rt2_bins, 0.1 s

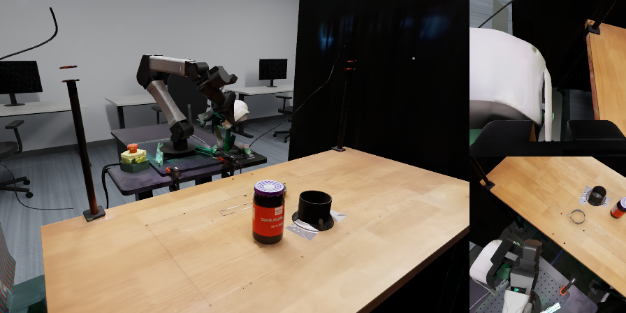R 139 172 144, 1 75 -66, 97 16 20, 5. Camera 1139 -394 400, -82 47 -33, 50 86 0

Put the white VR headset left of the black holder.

0 128 128 138 130 113 128 255
